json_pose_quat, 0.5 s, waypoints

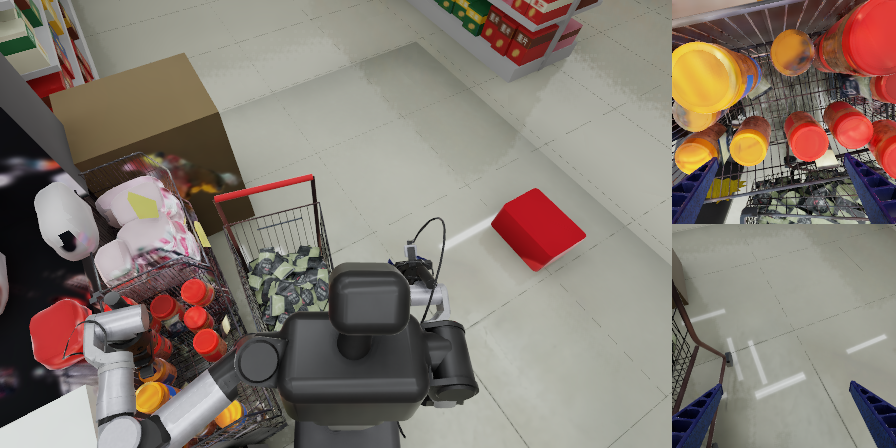R 434 -231 211, 79 10 -60, 13 -99 1, 103. L 63 582 354, -6 17 -98, 94 33 0, 103. Camera -167 39 1485, 51 -1 -86, -1 -100 0
{"right": {"position": [0.434, -0.231, 0.211], "rotation": [0.024, -0.893, -0.060, -0.445], "gripper": 0.103}, "left": {"position": [0.063, 0.582, 0.354], "rotation": [0.071, -0.574, -0.814, -0.053], "gripper": 0.103}}

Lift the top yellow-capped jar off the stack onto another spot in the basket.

{"left": {"position": [-0.045, 0.608, 0.296], "rotation": [0.212, -0.556, -0.789, -0.152]}}
